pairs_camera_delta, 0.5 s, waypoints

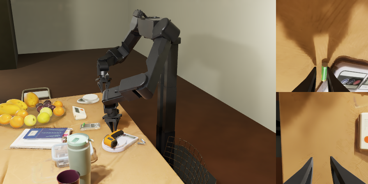R -230 -2 2006, 7 99 -8, -93 3 -36, 29. L -140 223 1709, 10 98 18, 97 -5 -23, 17. Base. Camera 817, 0 -94 -34

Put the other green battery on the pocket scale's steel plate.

R: position x=+0 y=+0 z=+0 grip=+1 | L: position x=+3 y=+2 z=+4 rotation rx=+0.1 ry=+0.4 rz=-0.2 grip=+1 | base forward=+0 left=+0 turn_left=+0.0
